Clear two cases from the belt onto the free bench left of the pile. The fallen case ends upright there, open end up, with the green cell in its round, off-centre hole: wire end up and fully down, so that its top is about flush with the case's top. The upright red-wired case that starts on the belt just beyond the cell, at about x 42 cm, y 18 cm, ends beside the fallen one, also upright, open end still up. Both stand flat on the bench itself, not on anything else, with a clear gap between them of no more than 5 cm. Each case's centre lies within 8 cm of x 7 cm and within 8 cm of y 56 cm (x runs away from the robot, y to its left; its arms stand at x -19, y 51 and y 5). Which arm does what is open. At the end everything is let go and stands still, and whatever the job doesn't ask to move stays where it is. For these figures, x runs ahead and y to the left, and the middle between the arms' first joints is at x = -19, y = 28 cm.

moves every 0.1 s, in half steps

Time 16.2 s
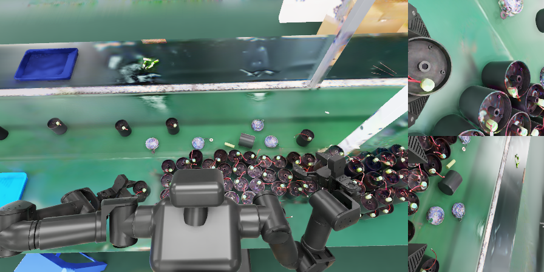C563 R602736347468557575592499539108e587750249 L415797329539582542574500433074e361673264

R488504515500496498500 L500500498500502500518
R477510531498490498500 L500500498500502500518
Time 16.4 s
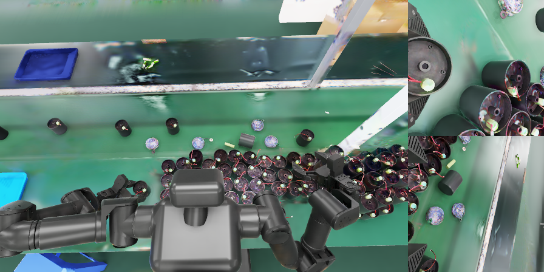C563 R601737348467558575591499541108e588750250 L415797329539582542573500432080e361673264

R456518555496482496500 L500500498500500500515
R444524573493478495500e550478533 L500500498500500500507
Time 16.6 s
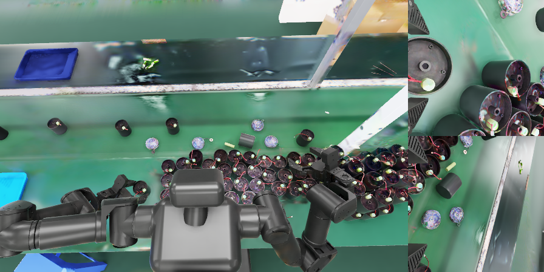C563 R596738355464559572589498546108e592749253 L415797328539582542573500432090e361673264

R427530584491472493500e562470548 L495486492
R425536587489470489500 L489470489
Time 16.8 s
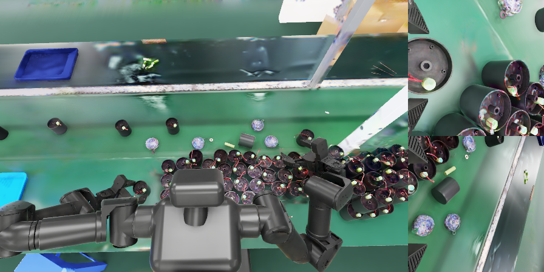C563 R590742363459563566584497554108e598745258 L414795328539582542573500432091e362671263

R419540589487468487500 L480448480
R417542592484468486500 L477432474
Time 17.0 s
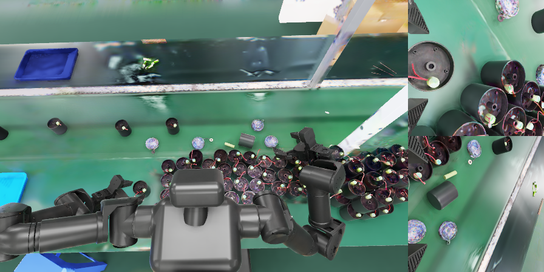C563 R582746373456568558577496563108e604742267 L412790325539582542573500432091e365664260

R419544587482470480500 L470418469500500500505
R422544581479470474500 L468410465500500500505
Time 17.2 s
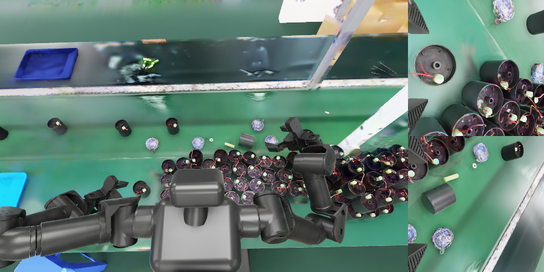C563 R574751381456575549570495571108e610736279 L409781322540582542573500431093e370655256

R433542570479472472500 L466414467500498502506
R444538560481476472500 L468420469
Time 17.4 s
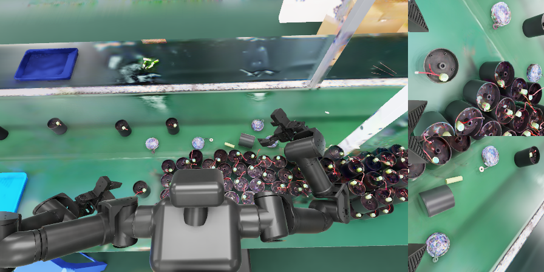C563 R567755388459583539563495578108e613728292 L406772318539582541573500431096e377647253

R453536551481480472500 L478440478e555446484
R459532545481482470500 L482458486e539464492
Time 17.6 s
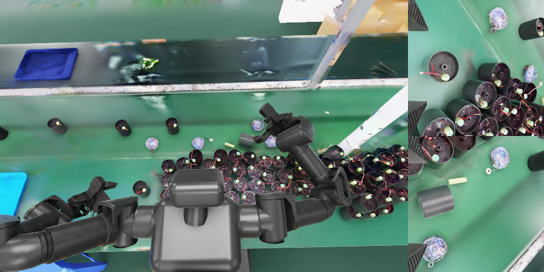C563 R562760392465589530557495582108e613721303 L404767317539582542573500432097e382642251

R464528540483484470495 L493482491
R464526536482486468495 L496494496
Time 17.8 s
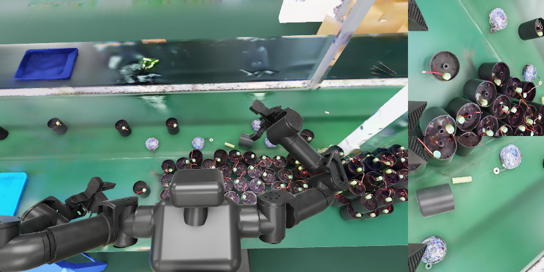C563 R559763395474594522552495585107e610716313 L403765316539582542573500432097e384641250

R463530532482486466500
R465530530482486464500
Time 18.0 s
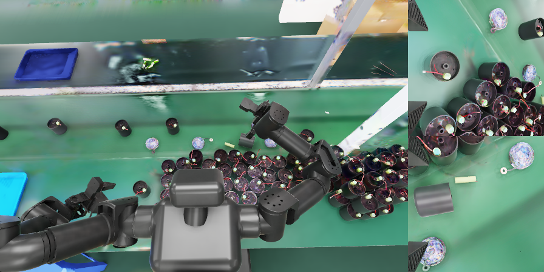C563 R556767398484598514547495588104e604711324 L403765316539582542573500432097e384641250

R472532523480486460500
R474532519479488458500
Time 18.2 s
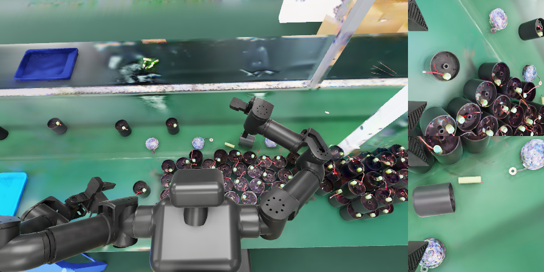C563 R553771400497600506542496591103e596706333 L403765316539582542573500432097e384641250

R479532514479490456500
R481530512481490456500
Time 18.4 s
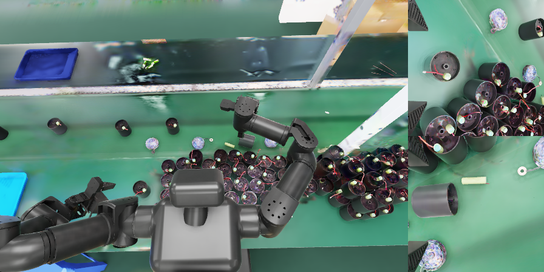C563 R550774400512599498538498592103e586702341 L403765316539582542573500432097e384640250

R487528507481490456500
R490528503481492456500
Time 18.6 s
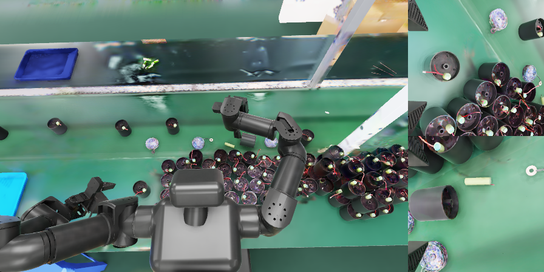C563 R548778400527596491535499594103e575698346 L403765316539582542573500432097e384640250

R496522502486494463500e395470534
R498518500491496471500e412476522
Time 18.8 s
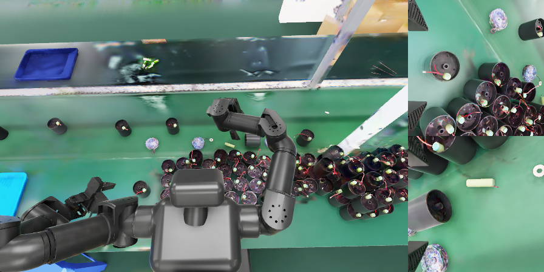C563 R548781400538592486533500594103e565696350 L403765316539582542573500432097e384640250

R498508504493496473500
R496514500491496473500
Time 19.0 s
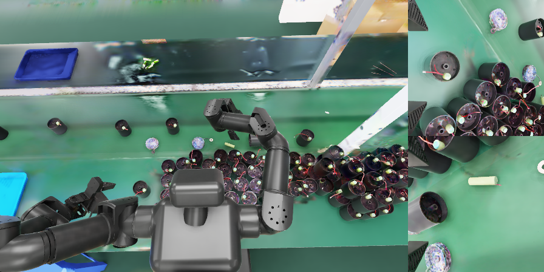C563 R547782400546587484532500595103e557696351 L403765316539582542573500432097e384640250

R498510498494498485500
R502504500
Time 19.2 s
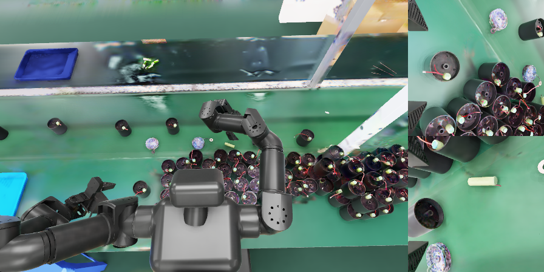C563 R547782400550585484531500595103e552696351 L403765316539582542573500432097e384640250

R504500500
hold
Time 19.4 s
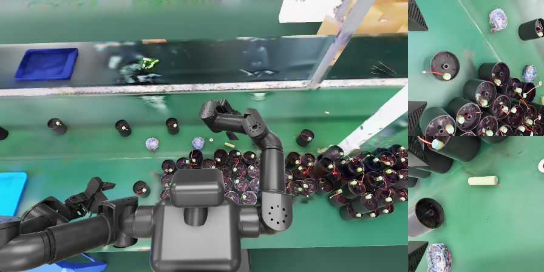C563 R547782400550585484531500595103e552696351 L403765316539582542573500432097e384640250

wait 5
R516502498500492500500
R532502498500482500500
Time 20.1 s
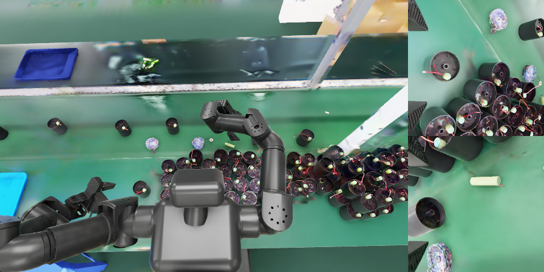C563 R549783400551585485528500596103e556696351 L403765316539582542573500432097e384640250

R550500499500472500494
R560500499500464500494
